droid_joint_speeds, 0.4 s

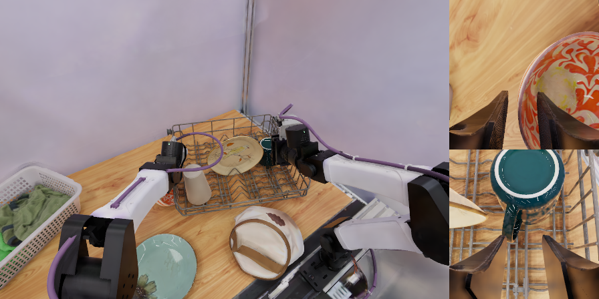R joints -7 62 30 3 15 8, 321 -386 129, 81 -36 -46, -40 -91 1, 32. L joints -41 132 108 -25 -31 21, 485 12 86, 76 2 -65, -50 -63 -59, 26. Camera -47 89 684, 60 -41 -68, -57 -82 0

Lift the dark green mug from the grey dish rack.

[0.00, 0.00, 0.00, 0.00, 0.00, 0.00, 0.62, 0.00, -0.01, 0.04, -0.06, 0.01, 0.02, 1.00]
